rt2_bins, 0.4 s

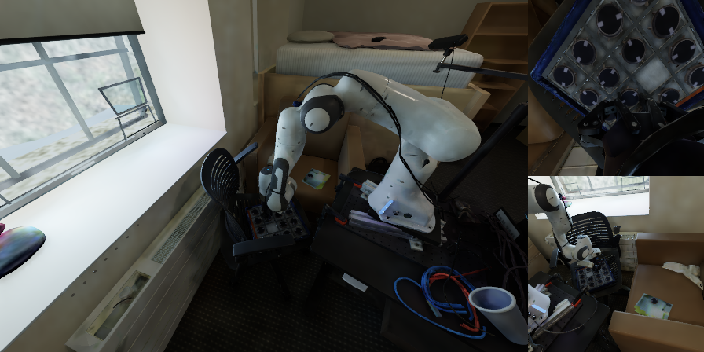R 477 125 -252, -3 -2 -100, -12 99 -1, 45. Camera 117 684 618, 44 -63 -65, -82 -57 0

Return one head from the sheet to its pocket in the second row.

0 128 128 128 127 129 128 25
